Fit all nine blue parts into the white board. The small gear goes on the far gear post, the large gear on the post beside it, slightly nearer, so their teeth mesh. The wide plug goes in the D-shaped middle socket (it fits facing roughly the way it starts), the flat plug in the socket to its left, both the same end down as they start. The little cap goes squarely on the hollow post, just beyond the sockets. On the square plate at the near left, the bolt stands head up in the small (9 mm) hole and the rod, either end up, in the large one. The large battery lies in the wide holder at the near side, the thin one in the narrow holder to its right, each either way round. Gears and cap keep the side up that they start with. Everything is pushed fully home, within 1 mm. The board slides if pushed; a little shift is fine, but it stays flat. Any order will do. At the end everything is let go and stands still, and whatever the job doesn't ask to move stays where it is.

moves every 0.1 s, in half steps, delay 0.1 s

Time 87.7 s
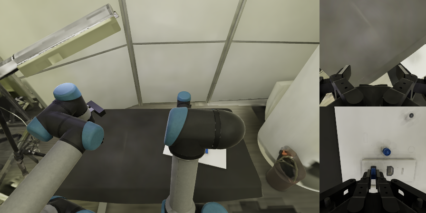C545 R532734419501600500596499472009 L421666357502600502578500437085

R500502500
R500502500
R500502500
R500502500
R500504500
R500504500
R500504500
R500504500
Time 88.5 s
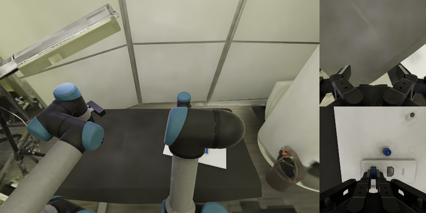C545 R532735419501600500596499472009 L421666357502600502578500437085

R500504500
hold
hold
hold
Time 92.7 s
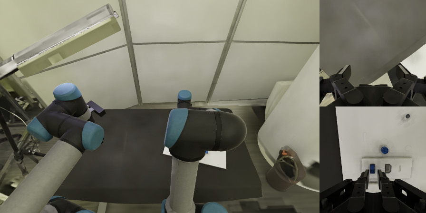C545 R533731418500600499596499472020 L421666357502600502578500437085

R512480505
R508486504
R504490504
R504492506
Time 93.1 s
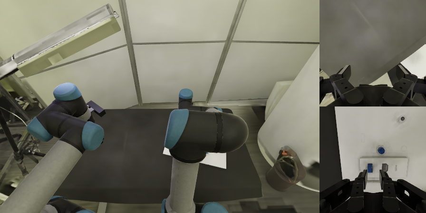C545 R534729418500600499596499472025 L421666357502600502578500437085

R502492504
R502494504
R500496502
hold
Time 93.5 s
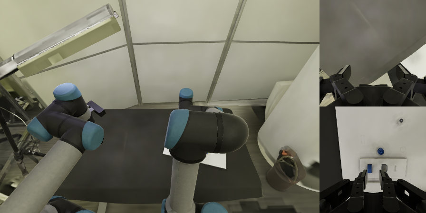C545 R534728419500600500596500472025 L421666357502600502578500437085

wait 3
R518504505
R569504520500498500500
R642508539
R725512550498496500500
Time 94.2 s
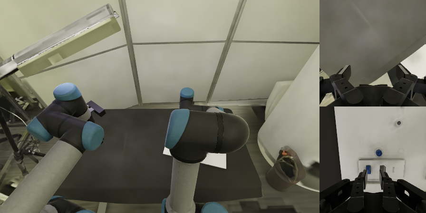C545 R537727420500600500596500473025 L421666357502600502578500437085

R700512542
R750516535498496500500
R785518519498494500500
R734518510
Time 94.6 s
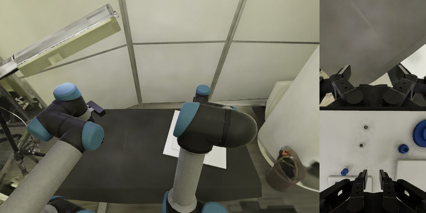C545 R562728426501600500597500474025 L421666357502600502578500437085

R753520495
R739520482
R704518478
R648516479
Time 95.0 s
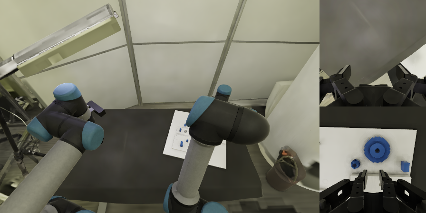C545 R593729426501600500597499476025 L421666357502600502578500437085

R591512483
R549510489
R524510493
R512508497
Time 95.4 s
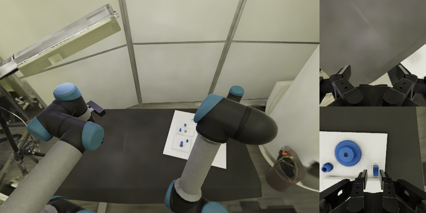C545 R606730424501600500597499476025 L421666357502600502578500437085

R506508496
R502508498
R500506498
R500504500
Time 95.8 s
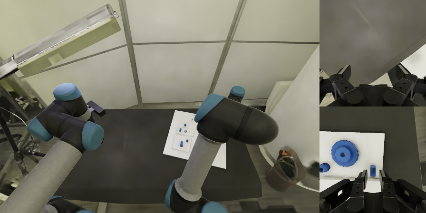C545 R608731424501600500597499476025 L421666357502600502578500437085

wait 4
R498504500500498500500
R498510500
R498516500500496500500
R498520500
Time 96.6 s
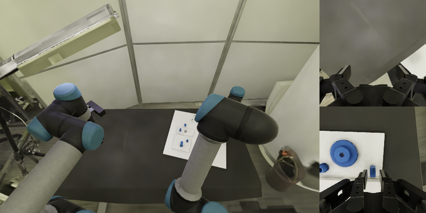C545 R608732424501600499597499476025 L421666357502600502578500437085

R498522500
R498522500
R496520498
R496518498
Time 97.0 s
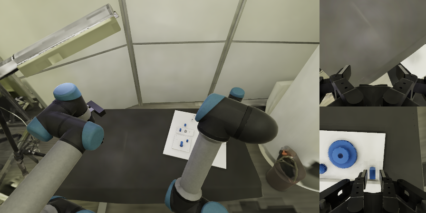C545 R608734424501600499597499477025 L421666357502600502578500437085

R496514498
R496512498
R496510498
R496508498
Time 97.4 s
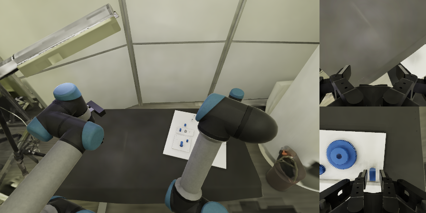C545 R608735424501600499597499477025 L421666357502600502578500437085

R496506498
R496506498
R498504500500500500476
R498504500500500500476
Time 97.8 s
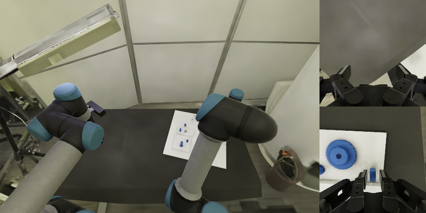C545 R608736424501600499597499478025 L421666357502600502578500437085

R500502500500500500476
hold
R500500500500500500486
R500500500500500500489
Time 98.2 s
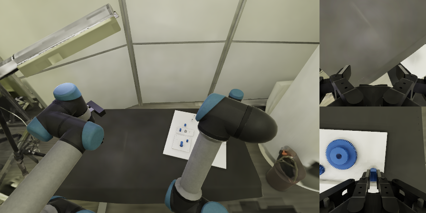C545 R608736424501600499597499478011 L421666357502600502578500437085

R500500500500500500489
R500500500500500500489
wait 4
R500496500
R500494500
R500484500
R500476500
R498464500
R500454502
R500452502
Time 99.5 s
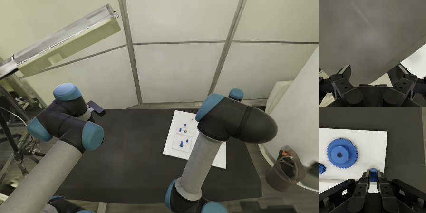C545 R607735424500600499597499478011 L421666357502600502578500437085

R494450502
R486450501
R486458501
R490466503
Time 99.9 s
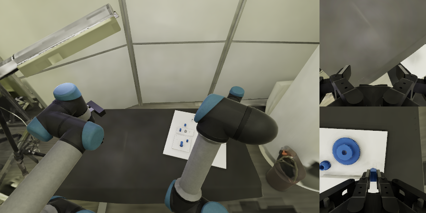C545 R606731423500600499598500478011 L421666357502600502578500437085

R494474504
R498480504
R500484504
R502486504
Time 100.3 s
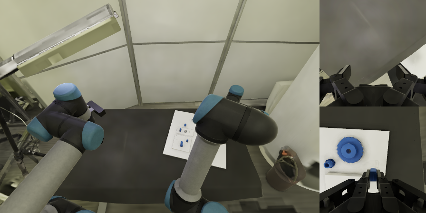C545 R605729423500600499598500478011 L421666357502600502578500437085

R502488504
R502490502
R502494502
hold
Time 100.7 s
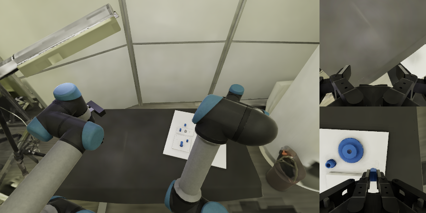C545 R605727424501600499597499478011 L421666357502600502578500437085

hold
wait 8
R470506502
R393512506500502500490
R291520504500504500490
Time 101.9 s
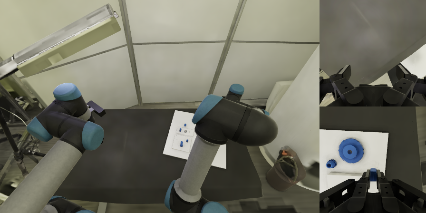C545 R604727424501600499597499478011 L421666357502600502578500437085

R194524490500506500490
R234518486
R204520462500506500490
R286514465
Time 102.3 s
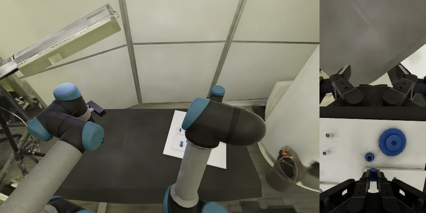C545 R576730424501600499597499476011 L421666357502600502578500437085

R281514449502506500490
R317512449
R364508460
R412504471
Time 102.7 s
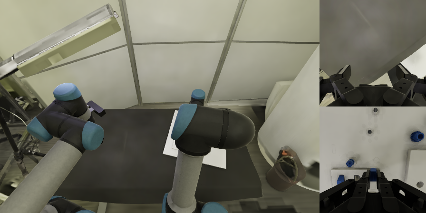C545 R550732419501600499596499474011 L421666357502600502578500437085

R451500483
R475498490
R488496495
R494496498
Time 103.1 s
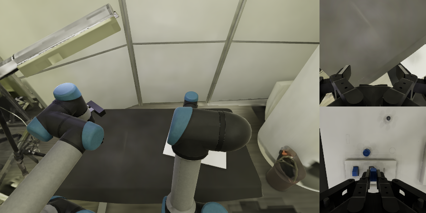C545 R542733417501600500596499473011 L421666357502600502578500437085

R496496500
hold
hold
hold
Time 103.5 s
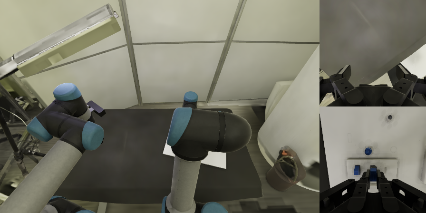C545 R541732416501600500596499473011 L421666357502600502578500437085

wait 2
R502504500
R502506498
R502508498
R502510498
R502510498
R502512498
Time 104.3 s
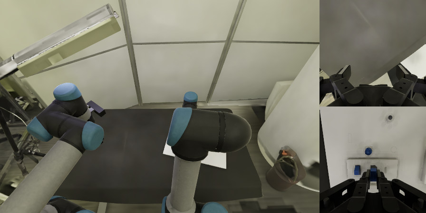C545 R541732416501600500596500473011 L421666357502600502578500437085

R502512498
R502512498
R502512498
R502510498
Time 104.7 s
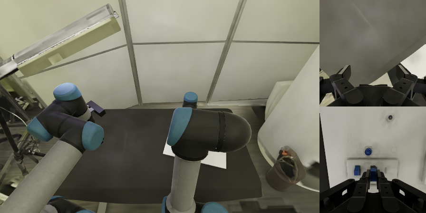C545 R541733416501600501596500473011 L421666357502600502578500437085

R502510498
R500508498
R500506498
hold
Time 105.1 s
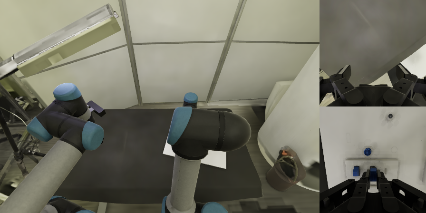C545 R541734416500600500596500473011 L421666357502600502578500437085

hold
R500500500
R500500500
R500502500
hold
R500504500
R500504500
R500504500
hold
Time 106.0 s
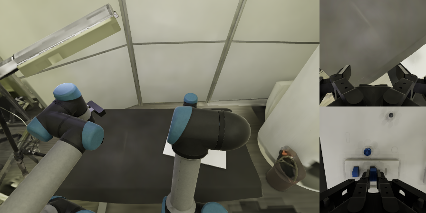C545 R541735416500600500596500473011 L421666357502600502578500437085

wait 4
R500502500
hold
R500504500
R500504500
R500506500
R500508500
R500508500
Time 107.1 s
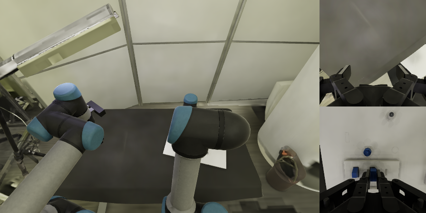C545 R541736416500600500596500473011 L421666357502600502578500437085

R500506500
R500506500
hold
R500502500500500500514
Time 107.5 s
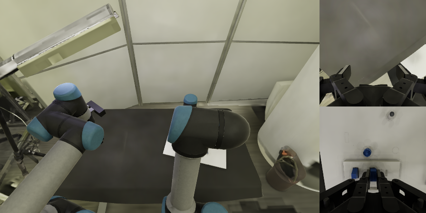C545 R541737416500600500596500473011 L421666357502600502578500437085

R500502500500500500509
R500502500498500500509
R500502500498500500509
R500502500498500500506
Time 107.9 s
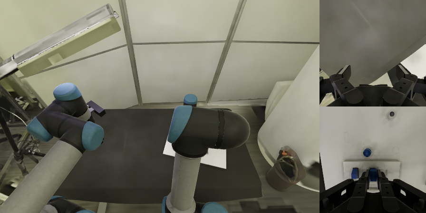C545 R541737416500600500596500473018 L421666357502600502578500437085

hold
R500494502
R500492502
R500482502
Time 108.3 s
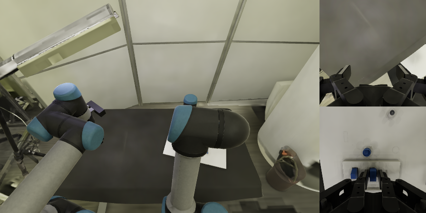C545 R541737416500600499596499473020 L421666357502600502578500437085

R500474502
R500464502
R500458504
R508454506502500500524
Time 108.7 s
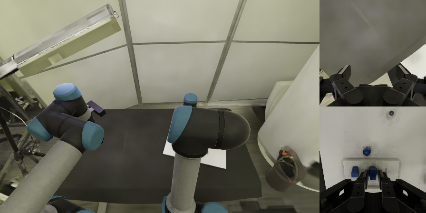C545 R541736416500600498596499473020 L421666357502600502578500437085

R513452509502500500524
R515460509502500500524
R512470507502500500524
R508478506502500500514
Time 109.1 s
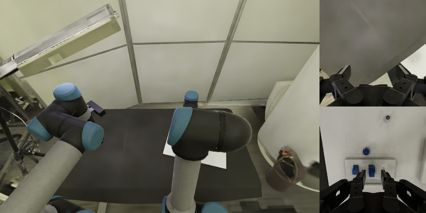C545 R542731416500600498596499473037 L421666357502600502578500437085

R506484504
R504488504
R502490504
R502492504
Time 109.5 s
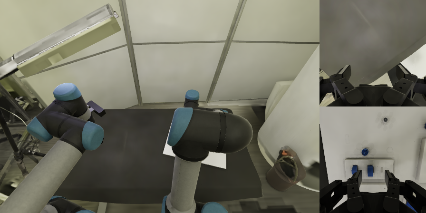C545 R543730417500600498596499473044 L421666357502600502578500437085

R500494502
R500496502
hold
hold
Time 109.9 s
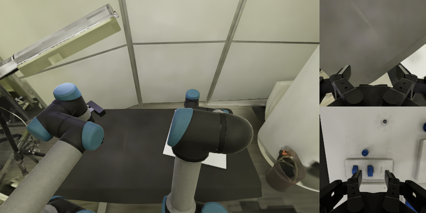C545 R543729417500600499596499473044 L421666357502600502578500437085

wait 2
R525504516
R595506556
R689514597
R779522623
R744522601
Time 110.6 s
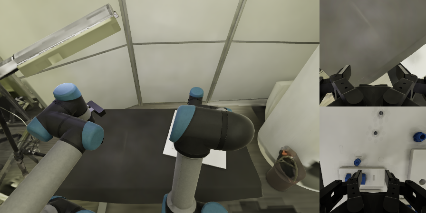C545 R553729423500600500596500473044 L421666357502600502578500437085

R765528588
R691524555
R664522540
R609518523
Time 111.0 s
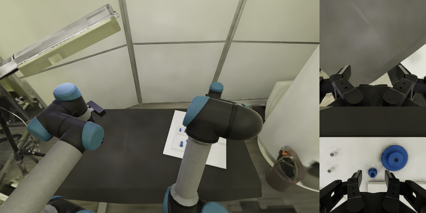C545 R583731435500600500596500473044 L421666357502600502578500437085

R569516512
R538512504
R518510501
R508510498
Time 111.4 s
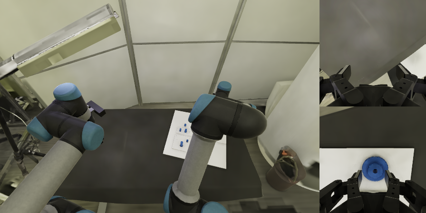C545 R593732437501600500596499473044 L421666357502600502578500437085

R504510498
R500508498
R500506498
R498504500
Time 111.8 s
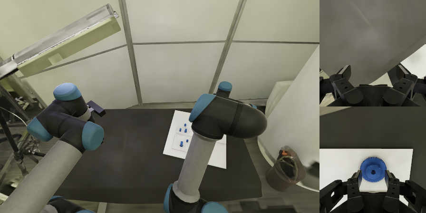C545 R594732437500600499596500473044 L421666357502600502578500437085

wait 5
R500506500
R500514500
R500518500
R500520498
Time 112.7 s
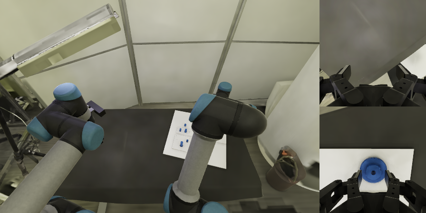C545 R594733437500600499596500473044 L421666357502600502578500437085

R498520498
R498518498
R498514498
R498512498
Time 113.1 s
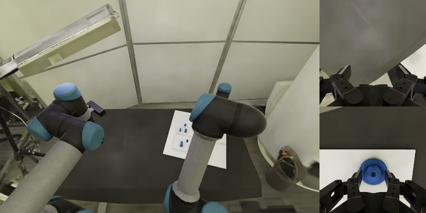C545 R594735437500600499596499473044 L421666357502600502578500437085

R500510498
R500510498
R498508496
R498506496
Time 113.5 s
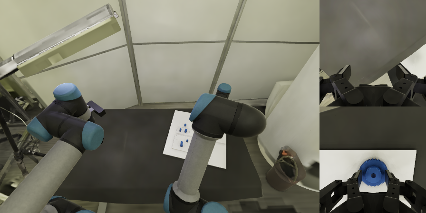C545 R594736437500600499596499473044 L421666357502600502578500437085

R498506496500500500460
R500504496500500500460
R500504498500500500460
hold
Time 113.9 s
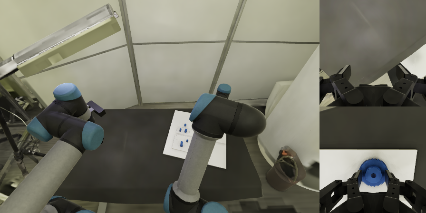C545 R594737437500600499596499473039 L421666357502600502578500437085

R500502500500500500466
R500502498500500500469
R500502498500500500469
R500502498500500500469
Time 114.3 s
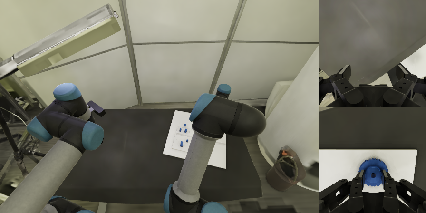C545 R594737437501600500596499473031 L421666357502600502578500437085

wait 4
R500498498
R500496498
R500486498
R500478498
R494468500
R490458501
R486450503
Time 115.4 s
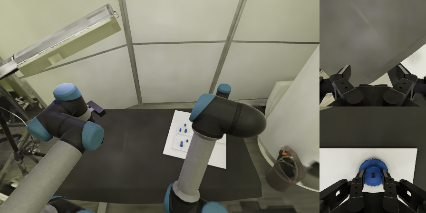C545 R593736436500600499596500473031 L421666357502600502578500437085

R486454505
R490464505
R494472506
R498480506
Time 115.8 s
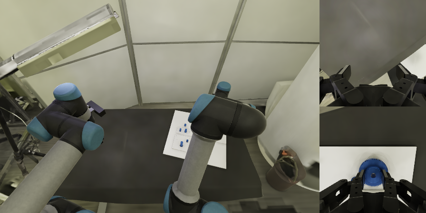C545 R592732436500600499596500473031 L421666357502600502578500437085

R500482506
R502484504
R502486504
R502490504
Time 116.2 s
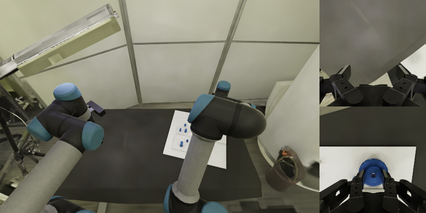C545 R591731437500600499596500473031 L421666357502600502578500437085

R500494502
hold
hold
hold
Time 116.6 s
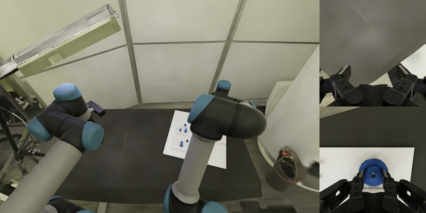C545 R592729437501600500596499473031 L421666357502600502578500437085

R500504498
R500504498
R500504498
R500504498
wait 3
R455502507
R356502521
R260502528
R280500525
